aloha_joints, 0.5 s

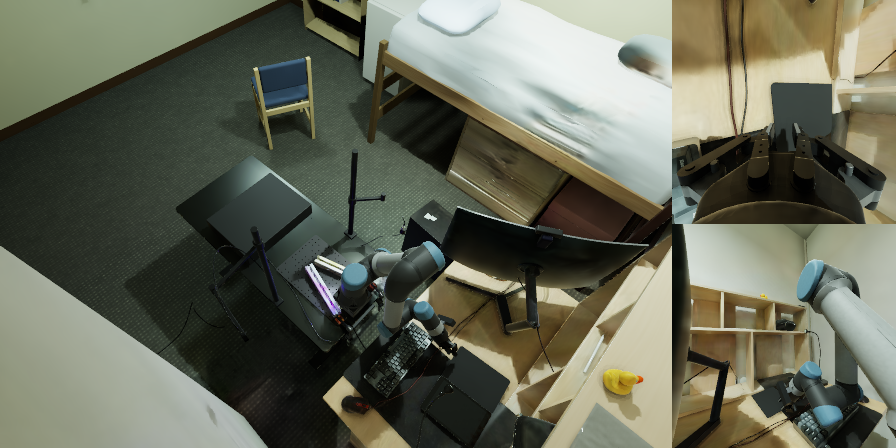R joints -189 -58 143 -218 -80 -95, 517 93 59, 68 6 -73, 73 -3 68, 29. Camera 489 -639 1871, -38 40 -83, 73 69 0
[-3.306, -1.004, 2.500, -3.801, -1.398, -1.658, 0.35]

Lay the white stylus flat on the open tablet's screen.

[-3.311, -1.035, 2.510, -3.778, -1.399, -1.658, 0.34]
